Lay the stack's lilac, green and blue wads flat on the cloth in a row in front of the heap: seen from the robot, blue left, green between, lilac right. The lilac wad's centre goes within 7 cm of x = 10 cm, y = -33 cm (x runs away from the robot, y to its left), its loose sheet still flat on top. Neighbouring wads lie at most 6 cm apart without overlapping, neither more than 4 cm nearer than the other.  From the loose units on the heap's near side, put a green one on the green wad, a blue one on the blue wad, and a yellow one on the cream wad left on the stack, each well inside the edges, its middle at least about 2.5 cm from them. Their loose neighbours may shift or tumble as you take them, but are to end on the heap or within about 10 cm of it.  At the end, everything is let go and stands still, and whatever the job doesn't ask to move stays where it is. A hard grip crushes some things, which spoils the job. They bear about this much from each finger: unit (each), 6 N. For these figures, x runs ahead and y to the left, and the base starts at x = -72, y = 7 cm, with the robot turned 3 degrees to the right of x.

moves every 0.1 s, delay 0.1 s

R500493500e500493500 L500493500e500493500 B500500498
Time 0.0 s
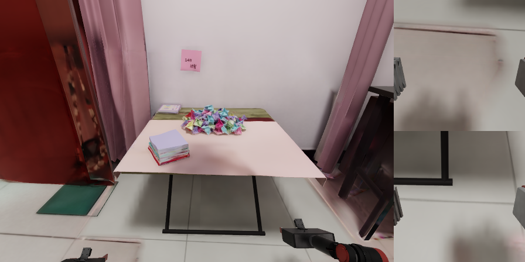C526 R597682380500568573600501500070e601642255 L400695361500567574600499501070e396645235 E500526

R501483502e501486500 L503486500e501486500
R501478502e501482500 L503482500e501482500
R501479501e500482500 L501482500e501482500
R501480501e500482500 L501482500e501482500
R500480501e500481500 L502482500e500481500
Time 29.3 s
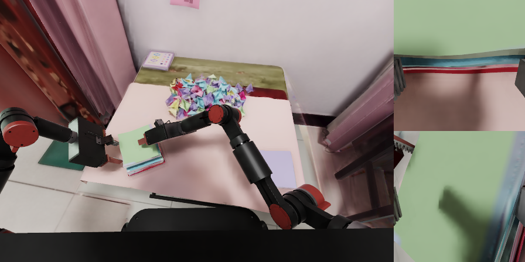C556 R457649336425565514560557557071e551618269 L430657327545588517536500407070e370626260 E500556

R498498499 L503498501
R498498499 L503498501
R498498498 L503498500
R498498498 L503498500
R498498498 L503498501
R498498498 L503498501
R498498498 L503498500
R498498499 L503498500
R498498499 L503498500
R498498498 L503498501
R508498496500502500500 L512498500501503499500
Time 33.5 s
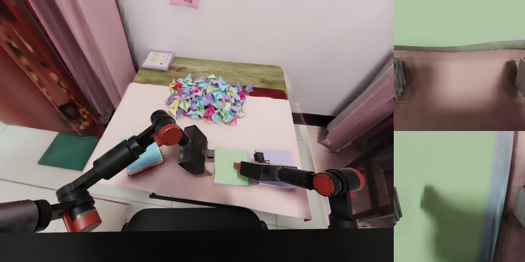C556 R544664317465580549593535509071e586639224 L513669321550587494488500401070e425621280 E500556

R494465502500498501500 L492465501500498500500
R487457504500497502500 L484458501
R465465510500493503500 L462468503500494501500
R445477515500489503500 L443479504500490500500
R437483516500487504500 L434488504500489500500
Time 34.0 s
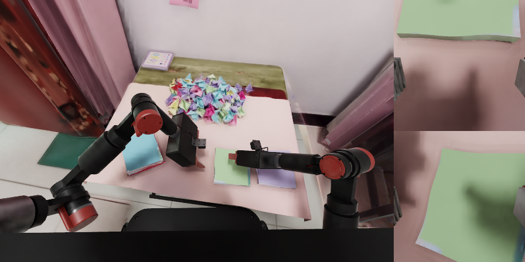C556 R530648321457578545590539518071e578637239 L499652322550586499498500400070e418622280 E500556

R437485516500487504500 L434490503500489501500
R436485516500487504500 L434491503500489501500
R436485516500487504500 L434490504500489500500
R436485516500487504500 L434490504499489500500
R436486516500487504500 L434490503499489500500
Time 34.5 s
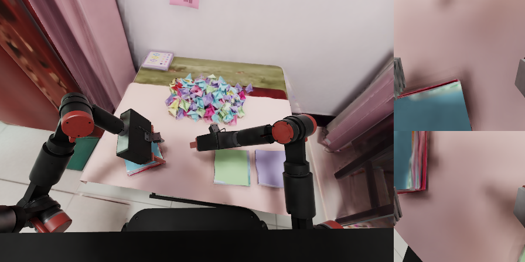C556 R497641330443575532581545539071e563629257 L464646324550586509518500402070e397627274 E500556

R437486515500487504500 L434490503500489500500
R438485515500487504500 L435490503500490501500
R445486514500488504500 L443491503500491501500
R452488512500490503500 L450492503500492500500
R464491509499493502500 L463494502500494500500
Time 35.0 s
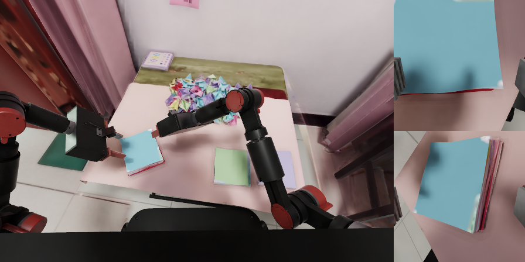C556 R467635337432571518567550555071e552617270 L433641326547586518535500406070e382627268 E500556

R474492506500495502500 L473495502500495500500
R487496503500497501500 L486498501
R496498501 L496499500
R500499500
hold
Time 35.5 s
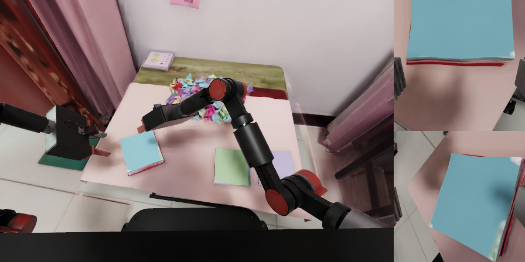C556 R460634338430570514563551558071e549611275 L426640326546587520539500408070e377626265 E500556

hold
R498511499 L501511500
R497522499 L502522500
R497533498 L504534499
R496540498 L505541500
R496540497 L504540499
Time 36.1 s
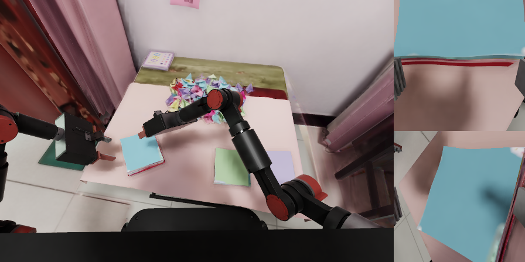C556 R459643338430570514563551559071e549614273 L427650327546586520539500408070e378629260 E500556

R497537498 L503537499
R498527499 L502527500
R498519499 L502519500
R496509498 L504510501
R494502497 L506503502
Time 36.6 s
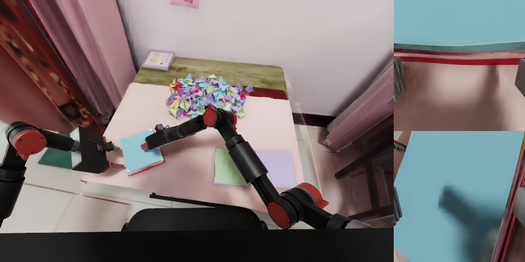C556 R457659337430570514563551558071e550617270 L428665327546587520539500408070e379633252 E500556

R495500498 L506499503
R495500498 L505499503
R495499498 L504499502
R495497497e503501501 L504498502
R496496497e503501502 L505496502
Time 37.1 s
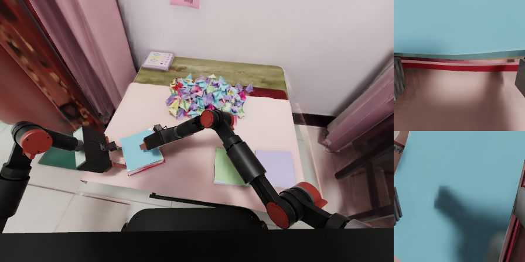C556 R456659338431571516564549559072e549616270 L430666327545587519540500408070e381633253 E500556

R496495497 L505495502
R496487497 L504487501
R497480497 L504480501
R497477498 L504476502
R498477498 L504476502
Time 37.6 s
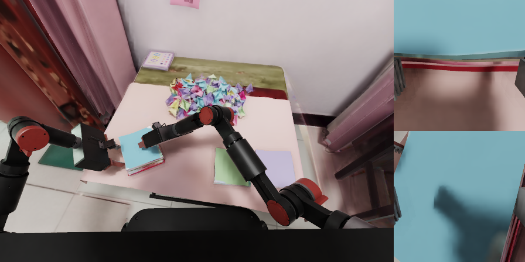C556 R456653338432571516564549559072e549615271 L430660327544588519540500408070e381632256 E500556

R497485497 L504484502
R497494497 L504494501
R498498497 L504498501
R497497497 L504497501
R497497497 L503497501
R497498497 L503497501
R497498497 L504497501
R497497498 L504498501
R497497498 L504498501
R497498497 L504498501
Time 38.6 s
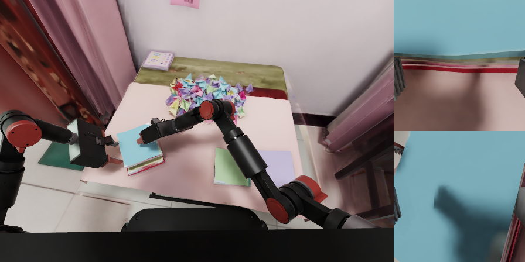C556 R456650338432571516564549559072e549615271 L430657327544588519540500408070e381631259 E500556

R497498497 L503497501
R498498497 L503497501
R498498497 L504498501
R506498494500504501500 L512498501500504500500
R515499492500507500500 L520498500500506500500
R525501488500510498500 L530498499501509500500
R531501486500512497500 L537498498500511501500
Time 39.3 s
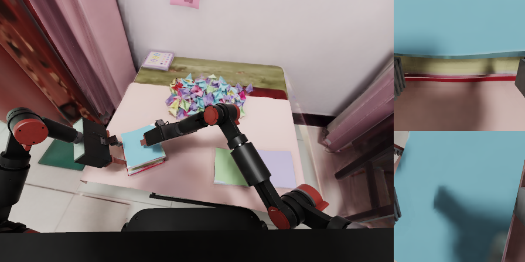C556 R462650336435572523571547553072e551620264 L436658327544589515533499406070e385630263 E500556

R540503483500516496500 L546498498500514502500
R547503482500518495500 L553498498500516502500
R551504480500519495500 L558498497500518502500
R552503480500520495500 L561498497501518502500
R547509482500519495500 L557503497501517501500
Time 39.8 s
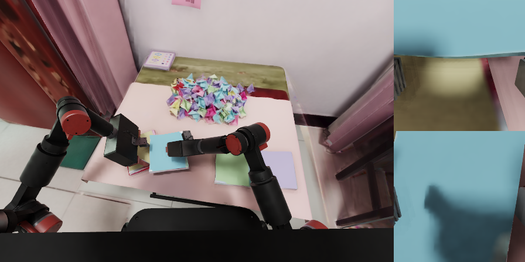C556 R489652327454578543589538525072e557630246 L462659326540592501506499400070e396627274 E500556

R542513484500517496500 L552508497501515501500
R526520489500510498500 L536517498500510500500
R512527493500505499500 L521524499500506499500
R502523496 L510521499
R498516498 L506515499
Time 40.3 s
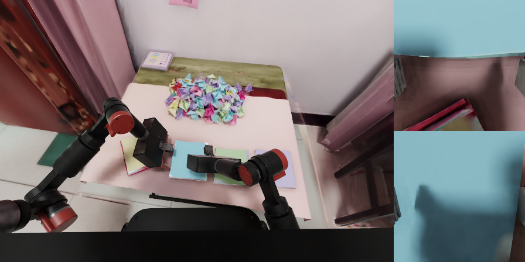C556 R502662322467580550594533510073e563635234 L475668325538593496490499401070e405625279 E500556

R499509499 L502509500
R501505499 L500505500
R506501498 L495502500
R510499498 L491500500
R506500498 L494499501
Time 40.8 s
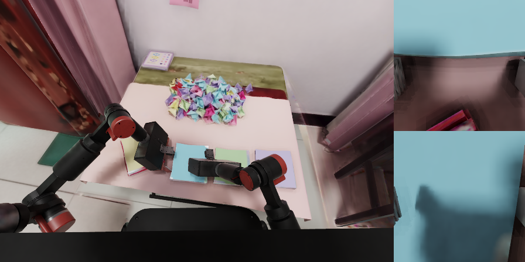C556 R503665322464579550593535510072e566636232 L475671325540591495489500401070e404626277 E500556

R502500499 L498499501
hold
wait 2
R500489500 L500489500
R501479500 L500479500
R504468505500498500500 L499468504500495499500
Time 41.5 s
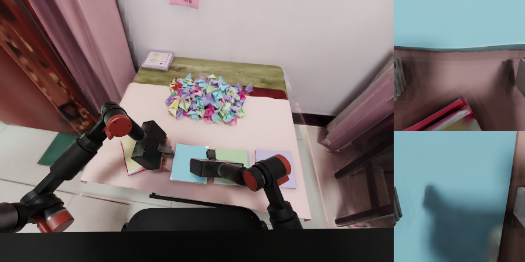C556 R504662321465579549593535510071e565635234 L474667325540591495489500401070e403626277 E500556

R507461509500497498500 L499461508501491498500
R513470521500493495500 L499471517501481496500
R519482531499489493500 L500483525501472493500
R523490535499488492500 L500492527500469492500
R522493535499487492500 L500495527500468493500
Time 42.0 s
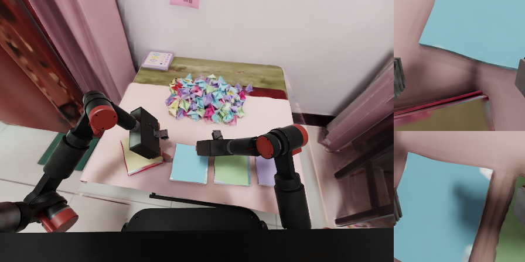C556 R512649333465583543593526525071e565631252 L474654335547587513528500404070e407627276 E500556

R522495535499488492460 L500496527501468493486
R523495535499488493460 L499496527501469492486
R523495535500488493461 L499497527501469492493
R523495536500488492473 L500496527501468493500
R523495535499487492485 L500496527500468493500
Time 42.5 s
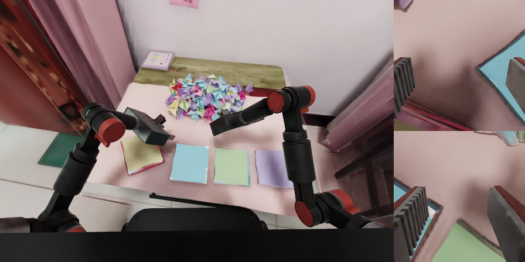C556 R523648351469589534588513546027e572623275 L473652350541581542577493437058e417631266 E500556

R523495535499488492495 L499496527500469492500
R523495535499488492500 L499497527501469493500
R522496535499488492500 L499497527501470493500
R517501534500490493500 L501500529501475494500
R512505533500492495500 L502504532501479495500
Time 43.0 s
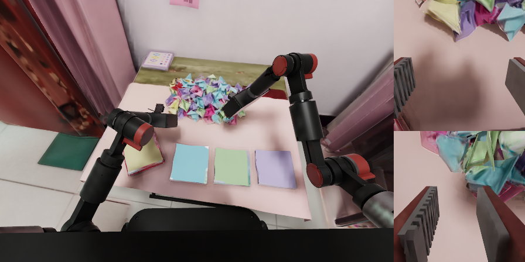C556 R534647369475593526576502565023e578611291 L473652364523576561597482487058e431629262 E500556

R506508525500496497500 L502506527501488497500
R501509518 L503507521500496499500e497493515
R499505509 L501504511e494497511
R500501502 L499500504
hold
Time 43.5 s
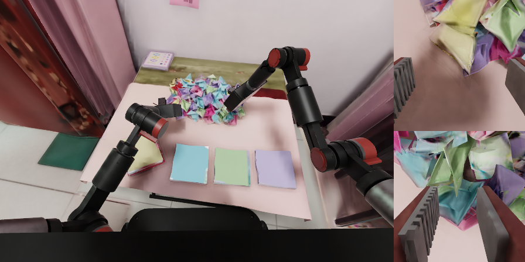C556 R536651376477594525574501567023e578605297 L473654373517575564598479498058e434626267 E500556

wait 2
R498502501 L500502503498504499500
R496505503 L500505507497509499500
R494508504499499500500 L498507512495513498500
R492509505 L498509515494515497500
R491513506 L501511517495513497500
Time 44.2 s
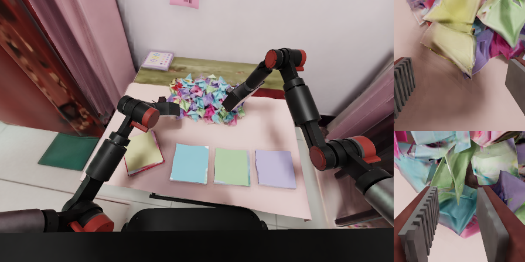C556 R534654378476594524573501568023e577604297 L473658377529578555596476484058e430624272 E500556

R491518507 L503515517496510498500
R494516505 L504512512498505499500
R497511503 L503508509
R499505501e493499498 L502504504
R499501500e494500498
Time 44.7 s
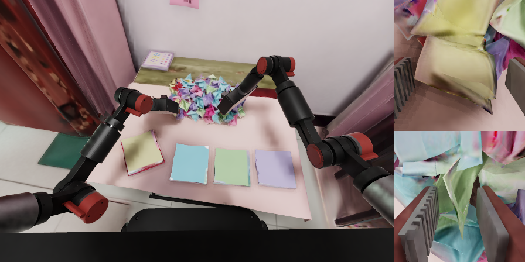C556 R531661381476594524573501568023e575602298 L475664383536580548593473474058e425619281 E500556

hold
hold
hold
hold
R500500501500500499487 L500500500500500500480
R500500500500500499487 L500500500500500500480
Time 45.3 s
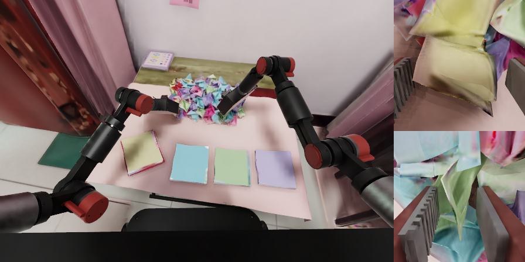C556 R531661380477594524573501568020e574602297 L475664383536580548593473474053e425619281 E500556

R500500500500500500493 L500500500500500500489
hold
hold
hold
hold
R503490497 L500494494
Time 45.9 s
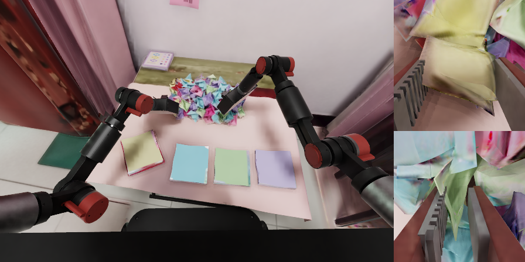C556 R531661381477594525573500568013e574602297 L475664383536580548593473474039e425619281 E500556

R506481493 L500488489
R508475492 L500485486
R509474491 L499484484
R506484495 L500491491
R502496499 L500498497
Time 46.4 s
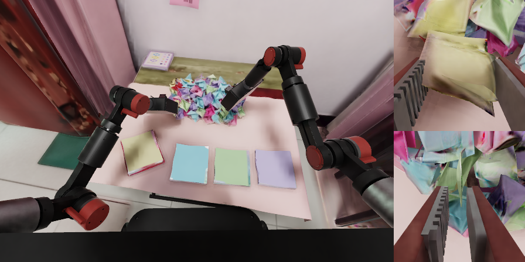C556 R533650377477594525573500569011e575603297 L475657377537580548593473474039e426621278 E500556

hold
hold
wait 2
R500505502500500500511
R498510505500500500511
R497514507500500500506
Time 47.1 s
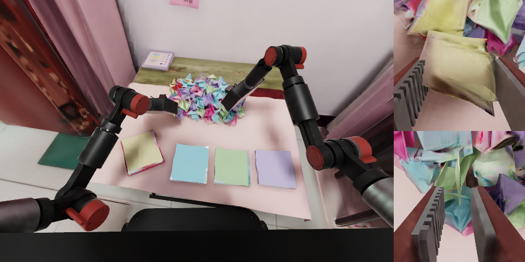C556 R534653378477594524573501568021e575603297 L475657377537580548593473474039e426622278 E500556

R496516508
R496515506
R496513505
R498510504
R498506502
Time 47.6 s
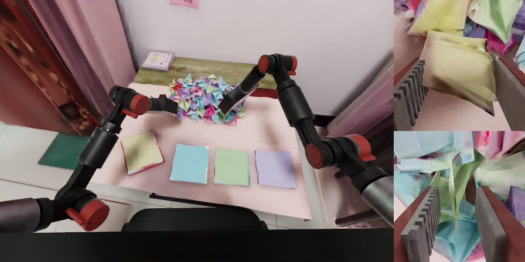C556 R532660380477594524573501568022e574602298 L475657377536580548593473474039e426622278 E500556

R499503501e495501497
Re496501497
hold
hold
hold
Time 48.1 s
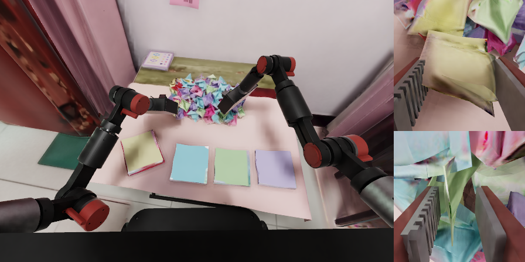C556 R531661381477594524573501568022e573602297 L475657377536580548593473474039e426622278 E500556

R500499499
R499499499
R499500499501500500487
R499500499501500500487
R499500499500500500494
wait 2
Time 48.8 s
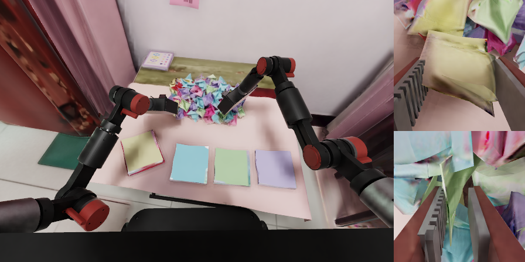C556 R531661381477594525573500568013e573603297 L475657377536580548593473474039e426622278 E500556

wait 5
R503495497
R506490494
R507486493
R508484493
R508482492
R508480492
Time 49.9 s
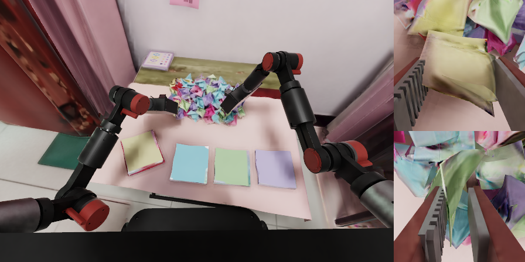C556 R534654377477594525573500568012e574605296 L475657377536580548593473474039e426622278 E500556

R505488496
R502497499
hold
hold
hold
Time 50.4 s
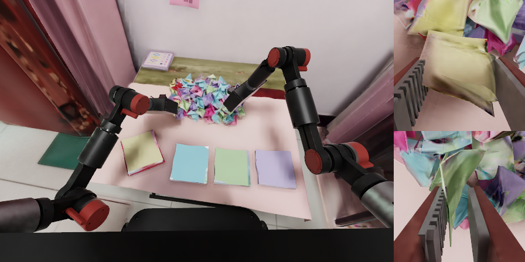C556 R535650376477594525573500568012e575607294 L475657377536580548593473474039e426623276 E500556

hold
R500500490496503504500 L495499493501499501500
R501500480493505508500 L490499486501497502500
R501500468489507512500 L484500478501496504500
R501501460486509515500 L480499472502495505500
R501502452483511518500 L475500466503493506500
R501502446481512521500 L472500461503492507500
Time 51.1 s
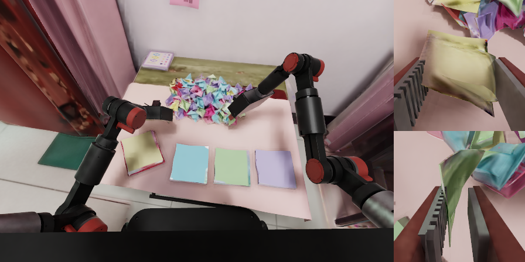C556 R535650360460591511578527556012e577613289 L467656367528580553596480480039e425628268 E500556

R501501444481513522500 L471500459503492507500
R501502443480513522500 L471500459503492506500
R500505445481512520500 L472504461502493506500
R500508447483511518500 L473507462502494506500
R501516458490507512500 L479515470501496504500
